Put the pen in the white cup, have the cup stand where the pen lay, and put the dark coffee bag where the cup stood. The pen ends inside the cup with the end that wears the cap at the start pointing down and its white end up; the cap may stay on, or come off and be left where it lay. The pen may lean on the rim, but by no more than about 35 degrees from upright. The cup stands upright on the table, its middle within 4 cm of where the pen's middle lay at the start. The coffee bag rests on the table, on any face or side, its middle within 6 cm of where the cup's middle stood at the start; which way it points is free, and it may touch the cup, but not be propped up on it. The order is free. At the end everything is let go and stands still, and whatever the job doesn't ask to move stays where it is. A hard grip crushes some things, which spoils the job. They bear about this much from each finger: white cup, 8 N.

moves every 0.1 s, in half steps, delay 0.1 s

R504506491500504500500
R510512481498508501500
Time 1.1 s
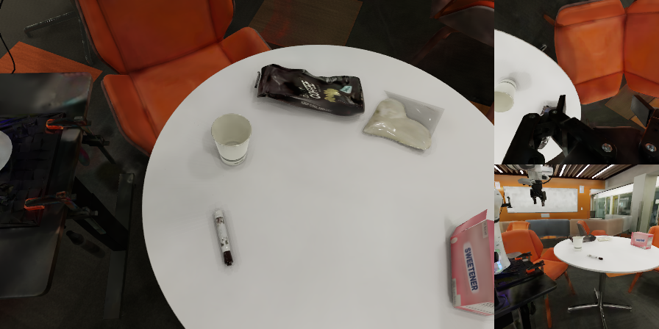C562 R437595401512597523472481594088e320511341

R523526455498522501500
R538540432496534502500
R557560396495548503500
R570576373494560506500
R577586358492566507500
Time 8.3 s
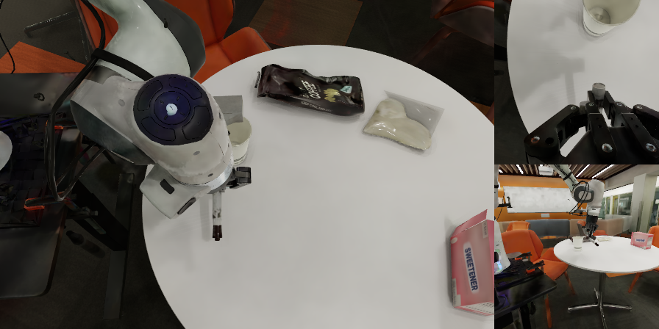C562 R486648318504596527600497499017e389519332

R517394557571520500490
R516406550561516499490
R517416543551512497490
R514440534534506495490
R512456526522500495490
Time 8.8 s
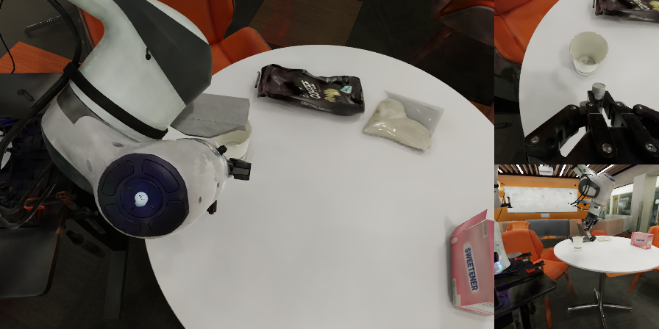C562 R487635324509582557599501483017e387519328

R510466522516496496490
R509470520511496496490
R509470516511496496490
R509470513511496496490
R508474510509496495490
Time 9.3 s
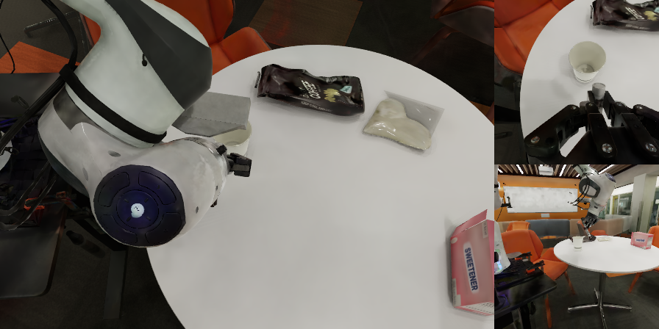C562 R488633326510579561598501482017e387519327

R505484504505498497490
R504492503
hold
hold
hold
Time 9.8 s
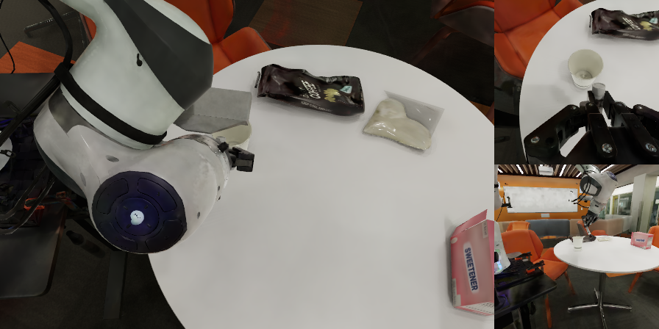C562 R489630327510577564599500484017e386519327

hold
R499504498
R499504498
hold
R499504498
R499504498
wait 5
R502496517506500499490
R504492537512500498490
R511482578527500495490
R512474614539498492490
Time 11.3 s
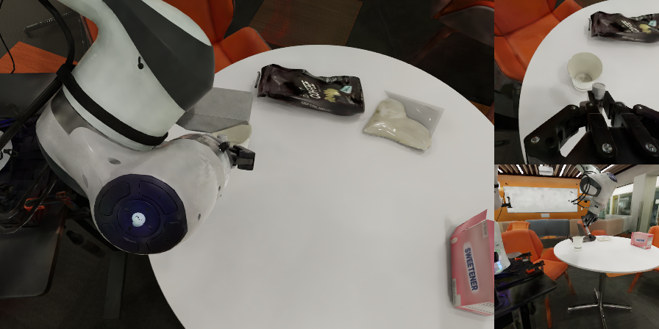C562 R489629330511574566599501483017e387519327

R515468644550498491490
R516466660554498491490
R512484644554498491490
R510506622554498491490
R503540572544498492490
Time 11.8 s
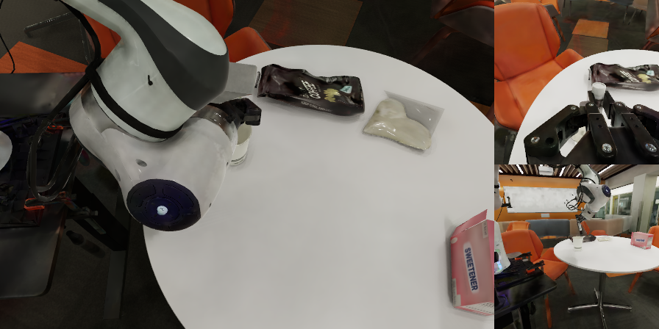C562 R493624355515550586599500483017e390521326

R500568530533498493490
R498592501523498496490
R500602488514500497490
R507596487510500497490
R509590488506500499490
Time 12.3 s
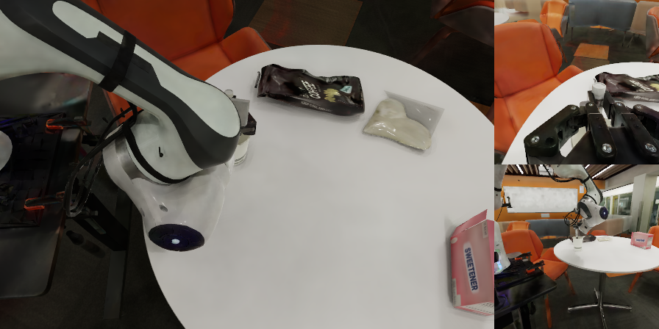C562 R491639360515535592599501484017e398530320

R513574491
R514560492
R513540495
R511522496
R510512497496498497521
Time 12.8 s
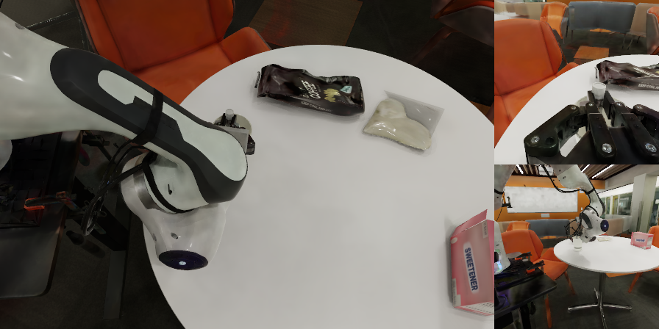C562 R491650359515532594599502483017e404538315

R508506498496498497521
R506506499496498497521
R504506500497498499511
R499492485
R495478471
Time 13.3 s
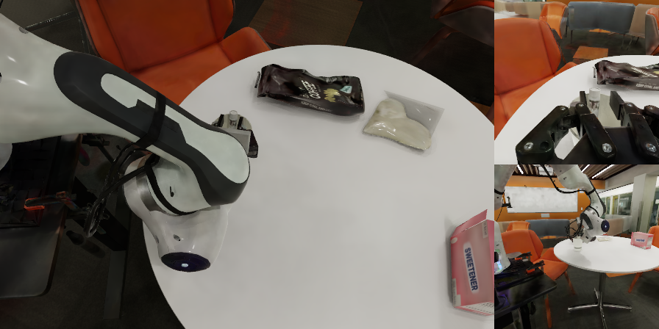C562 R493650358516532594599500483038e405539315

R487474434
R477472403
R472498399501498502540
R473526408502498504540
R480564454502498504540
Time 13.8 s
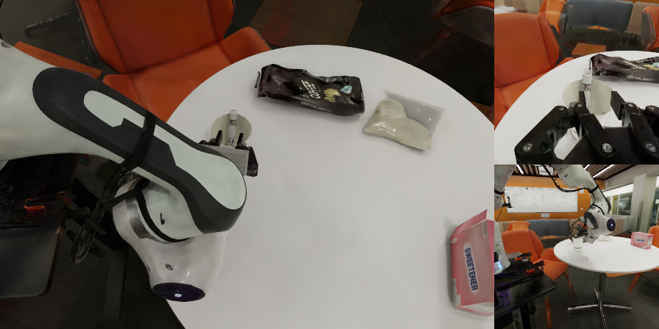C562 R492650345517534593598499483045e404540312

R488594500504496503539
R496594525505494502530
R500584530503494501521
R506556519500496500512
R509528509
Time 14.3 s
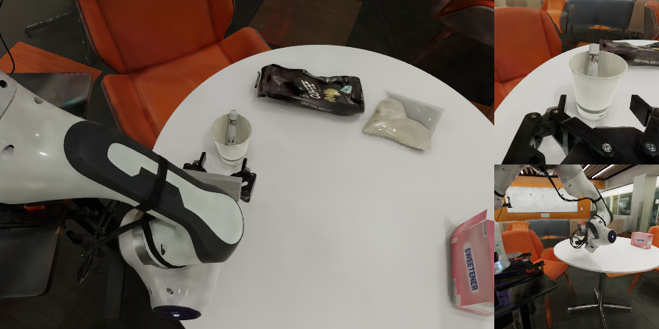C562 R489664344515532594599501483087e407548308

R510508501
R508500498
R504498500
hold
hold
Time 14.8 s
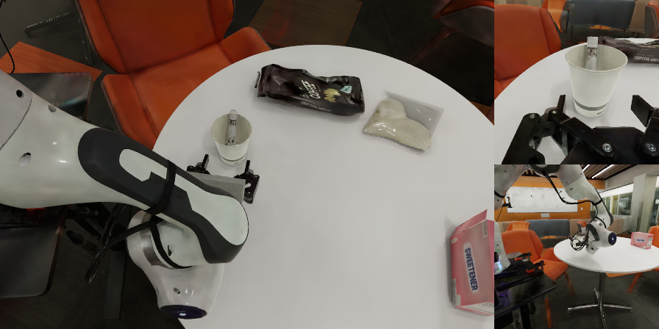C562 R490666344515532593599500484088e409551308

R496502502
R496500502
hold
hold
hold
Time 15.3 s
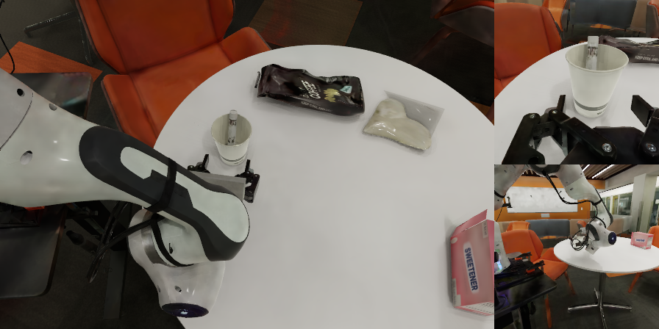C562 R490666344515533593599500484088e409551308

R501510522
R505520543
R507522562
R511520574
R513512570
R514506563503506501500
R512502539503506501493
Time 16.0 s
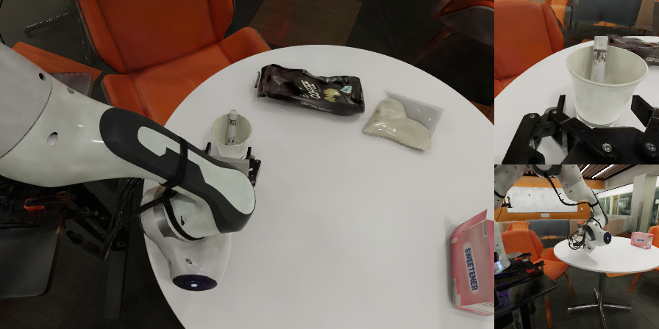C562 R491669357512534593599500487088e411551311

R509500520503508501493
R507498505504508500495
R506496499504508500500
R505496497504506500500
R504496498504506498500
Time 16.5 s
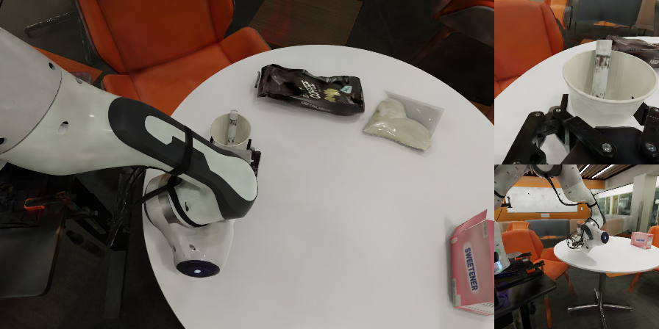C562 R492670359513534593599501486082e412551313

R503496496
hold
hold
hold
R498486501
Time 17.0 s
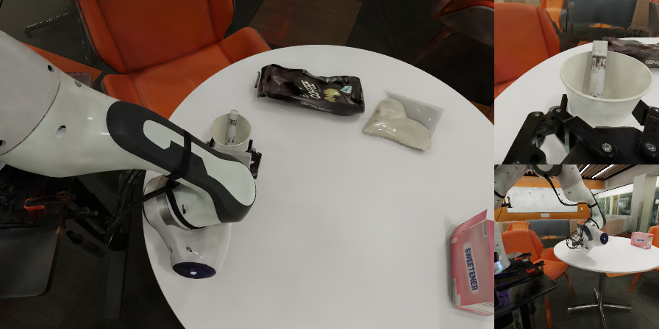C562 R493669359515533593599501483082e412551313

R498472501
R498454501
R496436502
R494422472501500502500
R487412443501502502500
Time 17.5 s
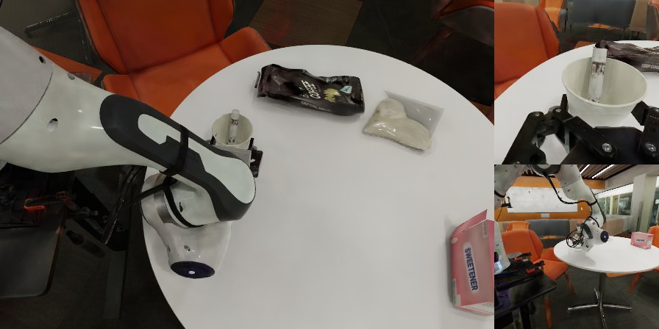C562 R494666358516533593599499483082e410549313

R482428396502506504500
R474450360503508505500
R468472337503508505500
R468484333506506506500
R475490334506504506500
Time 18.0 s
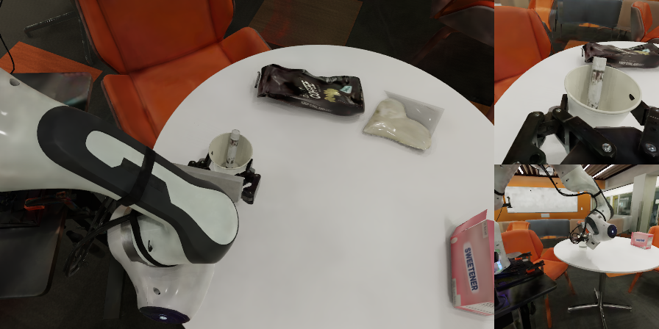C562 R492656336524534591597498475082e404543309

R482494337505502504500
R489522363503500505500
R493550387504498507500
R497566436506494506500
R499572473506492506500
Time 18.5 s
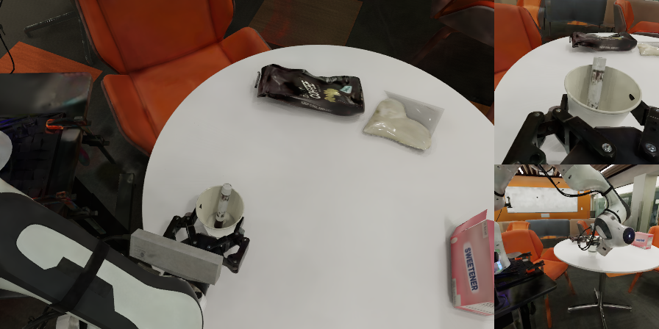C562 R488657308531534589595497468082e400548299

R501566497506490506500
R500558504505490504500
R501538502502488504500
R501522502501488502500
R501510502501488502500
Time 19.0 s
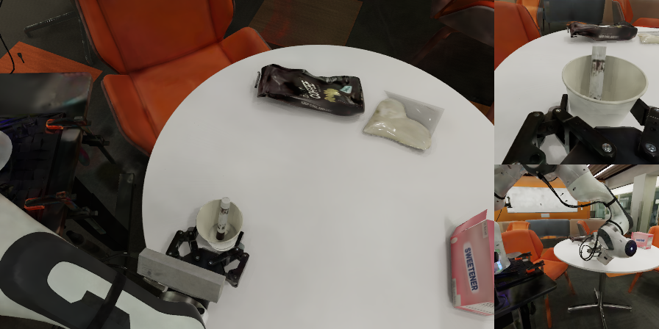C562 R488668305531533589594500467082e403557296

R499504503501490502500
R496504505501490502500
R494504506502490504500
R496506505502492504500
R499506503502494504500
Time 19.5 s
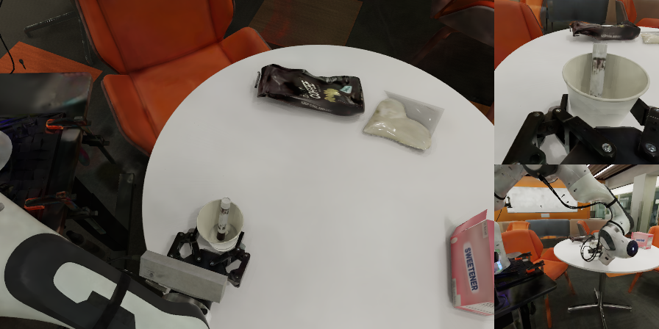C562 R488668306529533590595499470082e403559295

R501504502
hold
hold
hold
hold
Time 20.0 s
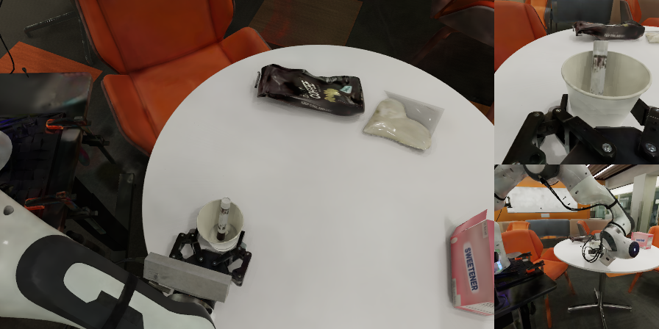C562 R489669306526532591596501472082e404561295

hold
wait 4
R496498497499502498507
R497498495500502500507
R490496474500502500505
R483492452
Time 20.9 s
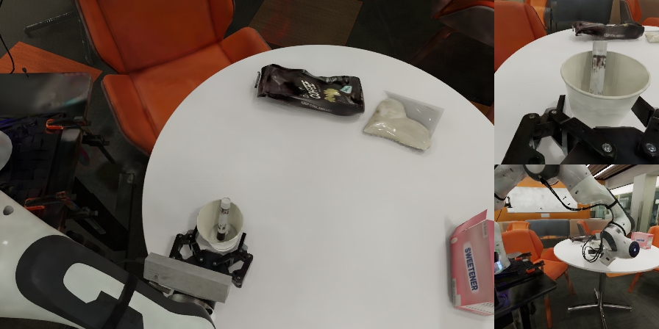C562 R488669306526532591596501472088e404561295

R480466434494500501500
R478444421489500501500
R486396446476500506500
R495354473464500508500
R518346533455502509500
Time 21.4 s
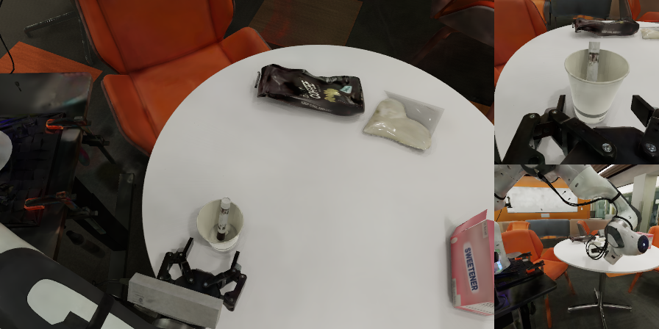C562 R486662294526538589596501472088e401556296

R535358581449502507500
R552416629452504504500
R557470655459506500500
R561512663464506497500
R567532660471510493500
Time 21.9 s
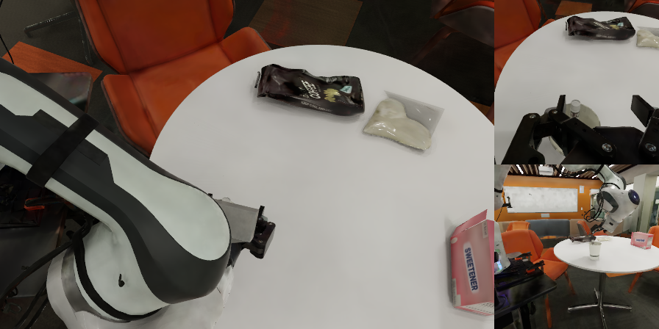C562 R498640310524560576596496474088e398533314

R571532651473510492500
R577526645475512491500
R579518641475512491500
R584512641474510489500
R584512641474510489500
